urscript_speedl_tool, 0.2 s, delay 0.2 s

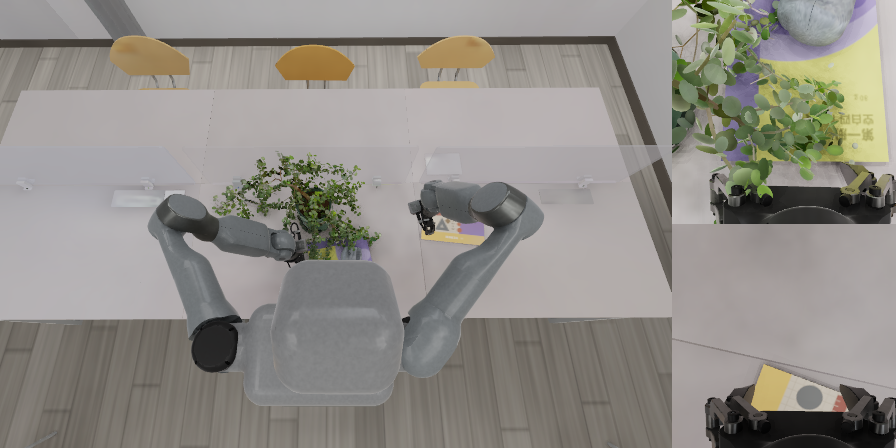R 349 1256 446, 11 99 2, -26 1 97, 89. L -118 1329 306, 27 96 5, 22 -1 -98, 89. Camera 1338, 0 94 33, 100 0 0

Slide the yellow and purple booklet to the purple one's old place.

speedl(in_tool([0.096, -0.132, -0.005, -0.09, 0.02, -1.08]), a=5) # right
rq_move(1) # right
speedl(in_tool([0.114, 0.024, 0.032, 0.05, 0.02, -0.14]), a=5) # left
rq_move(0) # left
